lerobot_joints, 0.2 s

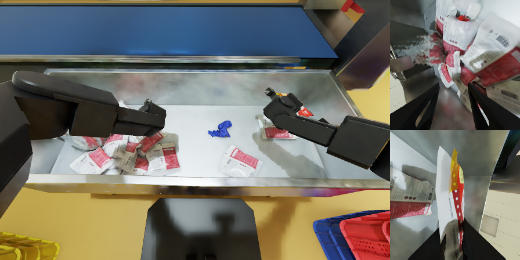R joints -42 36 77 -71 -1 -31 84, 612 -382 186, 41 -77 -49, 20 -45 87, 15. L joints 60 -23 -119 74 57 73 -83, 533 294 138, 3 70 -71, -3 -71 -70, 55. Torso joints 103. Base. Camera 217 25 682, 50 1 -87, 1 -100 -1
{"right_j1.pos": -41.7, "right_j2.pos": 36.2, "right_j3.pos": 76.9, "right_j4.pos": -70.5, "right_j5.pos": -1.1, "right_j6.pos": -30.6, "right_j7.pos": 83.6, "right_grip.pos": 15, "left_j1.pos": 60.3, "left_j2.pos": -23.4, "left_j3.pos": -119.3, "left_j4.pos": 74.2, "left_j5.pos": 56.9, "left_j6.pos": 72.6, "left_j7.pos": -83.1, "left_grip.pos": 55, "t1.pos": 102.8, "forward.pos": 0.0, "left.pos": 0.0, "turn_left.pos": 0.0}

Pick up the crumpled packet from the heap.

{"right_j1.pos": -40.6, "right_j2.pos": 34.6, "right_j3.pos": 76.9, "right_j4.pos": -66.9, "right_j5.pos": -1.0, "right_j6.pos": -31.3, "right_j7.pos": 82.6, "right_grip.pos": 0, "left_j1.pos": 58.4, "left_j2.pos": -23.4, "left_j3.pos": -118.2, "left_j4.pos": 71.6, "left_j5.pos": 57.0, "left_j6.pos": 71.7, "left_j7.pos": -81.6, "left_grip.pos": 55, "t1.pos": 102.8, "forward.pos": -0.1, "left.pos": 0.0, "turn_left.pos": 0.0}
